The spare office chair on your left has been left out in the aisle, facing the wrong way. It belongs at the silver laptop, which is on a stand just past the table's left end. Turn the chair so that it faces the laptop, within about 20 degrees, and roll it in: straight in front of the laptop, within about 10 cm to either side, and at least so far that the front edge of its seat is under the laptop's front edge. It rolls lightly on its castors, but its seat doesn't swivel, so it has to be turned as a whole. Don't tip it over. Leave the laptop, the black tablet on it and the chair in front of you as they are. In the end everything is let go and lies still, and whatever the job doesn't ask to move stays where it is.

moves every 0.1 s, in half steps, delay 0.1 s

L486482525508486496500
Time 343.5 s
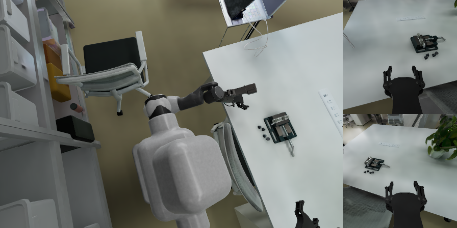C576 R642705199568557545555501416072e538695124 L603738327581558511513501401073e476731309

L471466549515472494500
L456450570520458492500
L448442588525450489500
L443438589525448489500
L439440587524446491500
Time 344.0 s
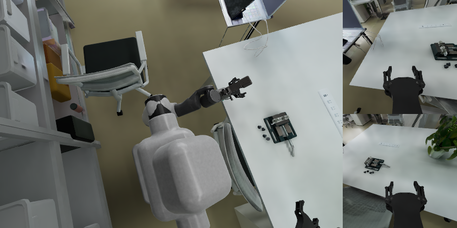C576 R642705199568557545555501416072e538695124 L593727346574548548546516413073e475732300

L436438584523446489500e516504472
L434436584523446489500e521504486
L428436584523448489500
L424440584521450488500
L413450585516452490500
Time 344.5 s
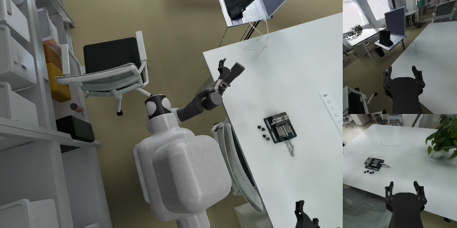C576 R642705199568557545555501416072e538695124 L572709372538524589586526456073e481733293

L407454583514452490500e522502516
L398458578509454490500e517502525
L396460577509458492500
L389462573508458490500
L383466569504456489500
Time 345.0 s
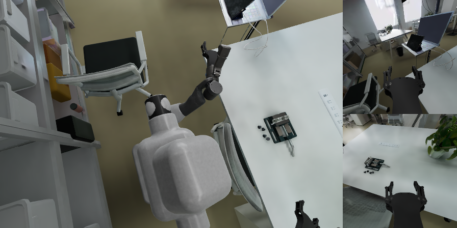C576 R642705199568557545555501416072e538695124 L548699390505515599597521492073e486733295

L379472561501454490500
L378474557502454488500
L376478550500456487500
L371480546501454485500
L366484536499450483500
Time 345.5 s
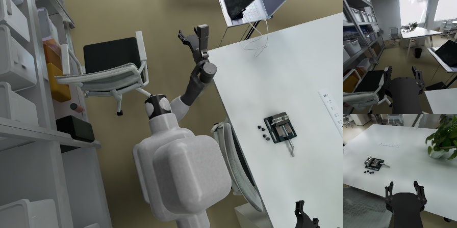C576 R642705199568557545555501416072e538695124 L513692406463515592593510536073e500732299

L367488528497448478500
L369494514494446473500e601468531
L372498504493444470500e612456537
L382510488490446465500
L381512478490448465500
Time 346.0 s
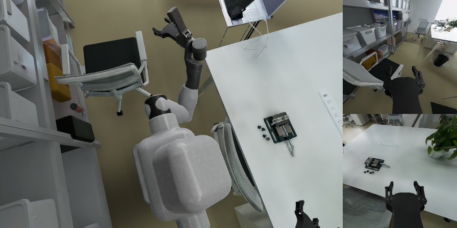C576 R642705199568557545555501416072e538695124 L479691408429532563565495576073e520723309

L379514464491450463500
L378518455490452461500e577412574
L378522447490454461500e568400580
L386532443489458456500
L387530435489460458500
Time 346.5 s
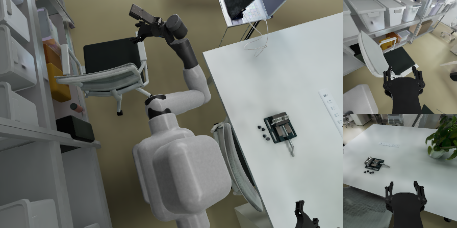C576 R642705199568557545555501416072e538695124 L448696396425561526525489596073e533703329

L386530431490462459500
L390532430492468460500e464398602
L391534428492470461500e463354599
L397538428494474462500
L401544429496480461500e415320579
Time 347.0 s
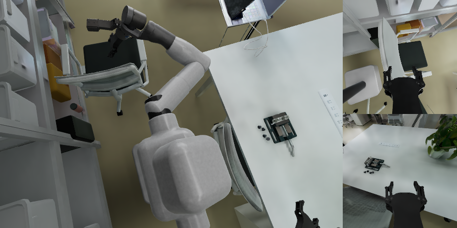C576 R642705199568557545555501416072e538695124 L419702377444583500494496600073e525676352

L410544434499484466500e398354559
L420540442499486470500e389390543
L444530460501490479500
L460518474500494487500
L479508487500498494500
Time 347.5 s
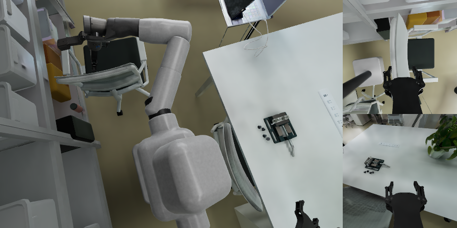C576 R642705199568557545555501416072e538695124 L401709364462592493483500599073e507652363

L494504498
hold
hold
hold
L502512488499498502500
L504524476499494504500
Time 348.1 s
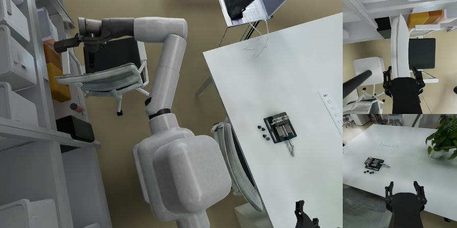C576 R642705199568557545555501416072e538695124 L400710363463593494483500599073e504650364

L506538470498492506500
L506548475499494504500e515478492
L508556484e504472493
L511564499
L507554498
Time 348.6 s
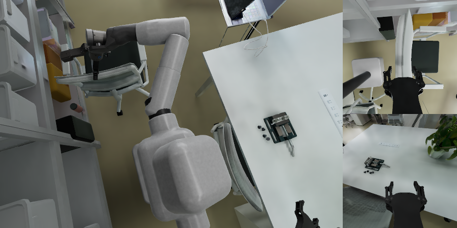C576 R642705199568557545555501416072e538695124 L400721358460591492479500598073e506648363

L504544495
L501530496
L501522496e494486498
L499510497499500502460e496486499
L504506501500500500460
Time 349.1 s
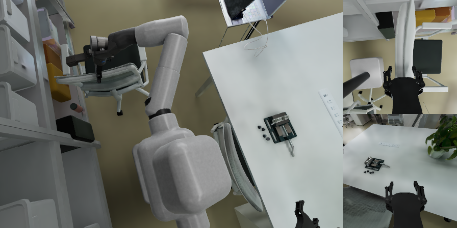C576 R642705199568557545555501416072e538695124 L401729358460591491479500598061e504647363

L503502499500500500460
L503502499501500498460
L503502499501500498460
L503502497500500500460
hold
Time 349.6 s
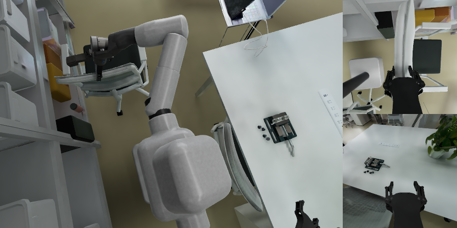C576 R642705199568557545555501416072e538695124 L401729358460591492479499598046e504647363

hold
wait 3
L494500498500506500490
L485500499499512502490
L472500501498520506490
L463500505498526506490
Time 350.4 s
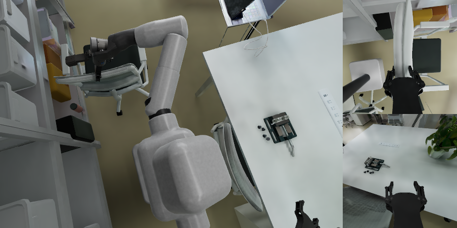C576 R642705199568557545555501416072e538695124 L399729358458591494486500599046e503648364

L454502510500534506490
L448502518501540509490
L448502529501542509490e458510507
L450504536502544507490
L455504548504546506490
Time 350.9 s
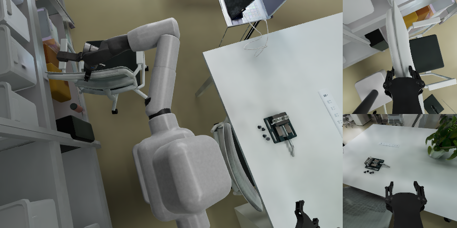C576 R642705199568557545555501416072e538695124 L386729360452587508518501598049e496653365

L460504556504546506490
L467504567505546504490
L473504575505548504490
L484504585505548504490
L495504593505548504490
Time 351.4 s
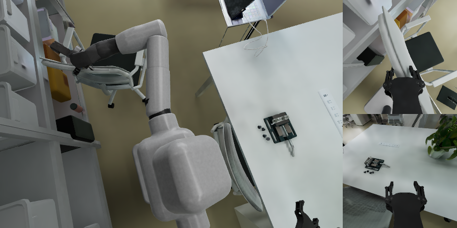C576 R642705199568557545555501416072e538695124 L375729373455584530556501583053e483656366

L508504602506550502490
L522504606504552501490
L539504610504552501490
L553502614504552501490
L569502617504552499490
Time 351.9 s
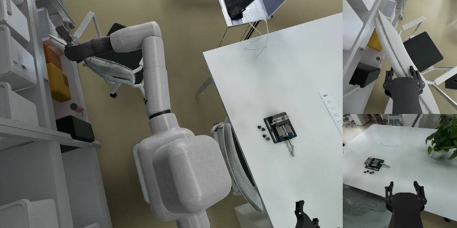C576 R642705199568557545555501416072e538695124 L379729395468582548584501555056e480658366

L581502617504552499490
L597502614504550499490e527508502
L607502609504548499490e533510502
L612502602503546499490
L612502594502542501490
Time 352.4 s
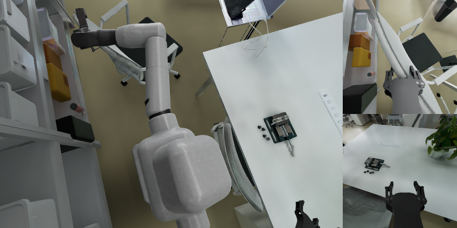C576 R642705199568557545555501416072e538695124 L397729418486580559597500523056e484659366

L602502580502534501490
L591502568502530501490
L572502551500524500490e525520500
L558502540500518500490e523526499
L539502528499514504490
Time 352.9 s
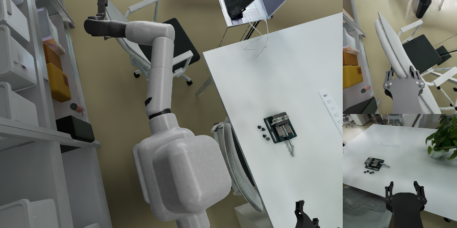C576 R642705199568557545555501416072e538695124 L421729437503578562600499496056e491660366

L529502520499510502490
L516502509499506502490
L509502505
L507500504
L507500504
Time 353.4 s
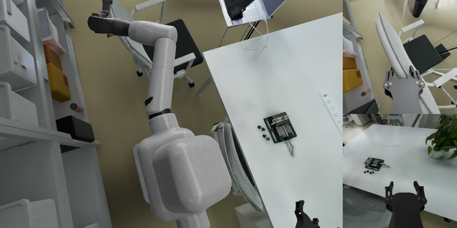C576 R642705199568557545555501416072e538695124 L424729439504579562600500494055e493661366

L507500504
L507500504
L507500504
L507500504
L524500510500506500490
L542500518500510500490
L572500530500514500490
L598500541500518500490
L625500548501520498490e563526489
L639502550501522496490e570532485
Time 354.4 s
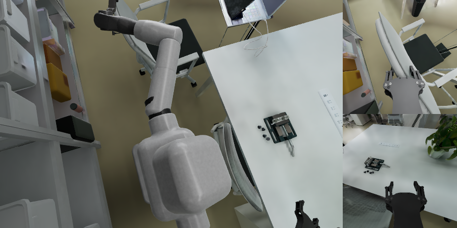C576 R642705199568557545555501416072e538695124 L433729443504579561600502491055e500661365

L642502547501520498490
L636502541498516499490
L616502532500510500490
L597502526500506500490e551518479
L572502518e537522483
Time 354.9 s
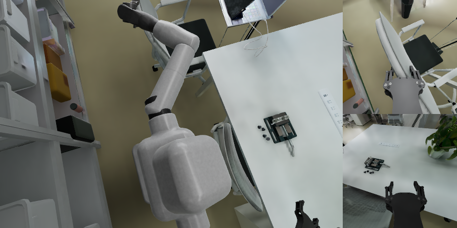C576 R642705199568557545555501416072e538695124 L465729453512578561598499482055e516665361

L551502511
L532502506
L522500505
L515500505
L513500504
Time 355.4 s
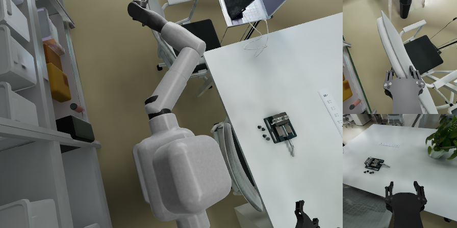C576 R642705199568557545555501416072e538695124 L471729454511579561598500482054e521667358

L513500504
L513500504
L513500504
L513500504
L513498504
L513498504
L506500502501504498520
L500500500501504498520
L503474491500494500517
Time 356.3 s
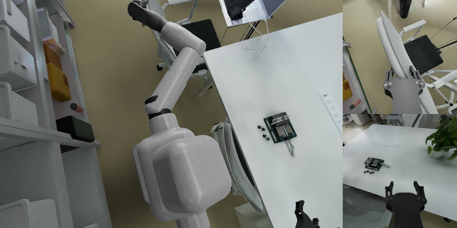C576 R642705199568557545555501416072e538695124 L472730454512579560598499481068e523666357

L499446483502484501500
L510422470504480501500
L510412457502478501500
L513414454502482501500e554484463
L512420451504484501500e548486463
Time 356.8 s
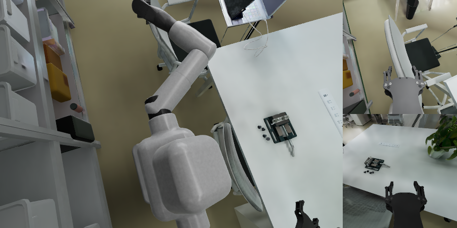C576 R642705199568557545555501416072e538695124 L474713445502580561600499498072e531662352

L505452472504490501500
L504480495
L499494502
L499494502
L499494502
L499496502
L501496503
